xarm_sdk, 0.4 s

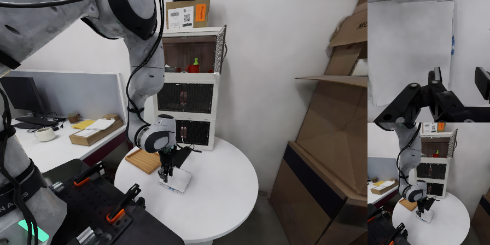R 424 -71 78, 0 1 -100, -100 -7 0, 45. Camera 29 -389 602, 80 46 -39, 50 -87 0
arm.set_servo_cartesian([423.7, -70.6, 77.6, 180.0, 0.3, -86.2])
arm.set_gripper_position(439)

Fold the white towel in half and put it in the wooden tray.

arm.set_servo_cartesian([420.7, -78.7, 33.7, 179.8, -0.3, -83.7])
arm.set_gripper_position(442)
